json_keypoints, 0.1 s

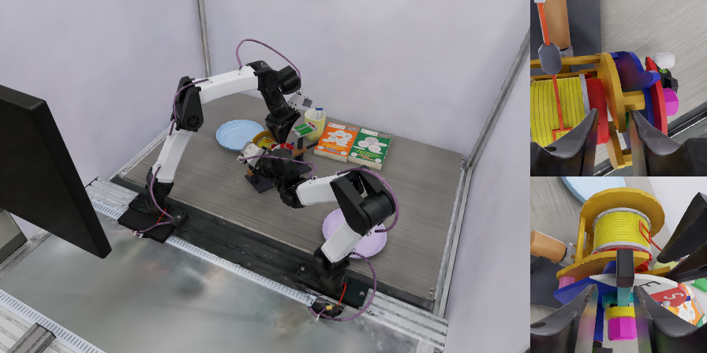R 226 10 186, 62 76 -17, 61 -34 71, 26. L 332 11 186, 16 -35 -92, -48 -85 24, 19. Camera -623 -412 1006, 65 33 -69, 45 -89 0
{"right": {"points": [151.2, -81.4, 206.8, 211.8, 17.9, 169.3, 240.2, 2.2, 202.3]}, "left": {"points": [313.6, 52.5, 297.2, 323.2, -5.6, 190.9, 341.8, 27.3, 181.7]}}

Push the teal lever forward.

{"right": {"points": [155.4, -74.1, 214.0, 215.6, 26.6, 179.6, 243.7, 10.4, 212.8]}, "left": {"points": [310.5, 54.3, 301.9, 322.2, -5.3, 196.7, 340.5, 26.6, 187.5]}}
